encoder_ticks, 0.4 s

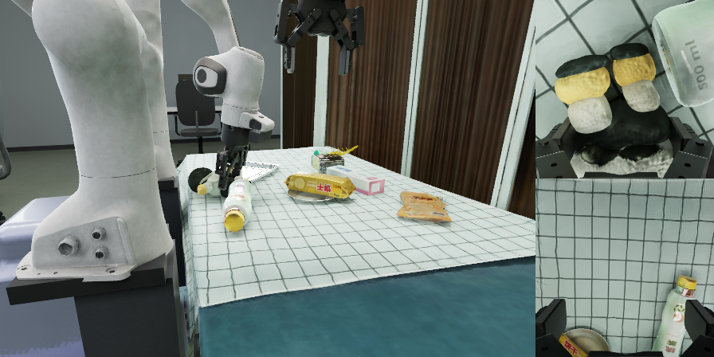R joints 0 -40 -1 -154 -1 112 45, 325 -260 309, -3 -1 -100, -100 1 3, 85. L joints 1 2 -43 -166 0 156 -53, 208 50 42, -17 11 -98, -57 -82 0, 64. Camera 105 -795 280, 23 94 -26, 97 -24 -1
2048,1593,2036,295,2035,3327,2560,85,2058,2076,1561,157,2053,3828,1446,64

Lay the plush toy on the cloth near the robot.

2048,1593,2036,295,2035,3327,2560,85,2057,2072,1560,155,2051,3832,1451,85
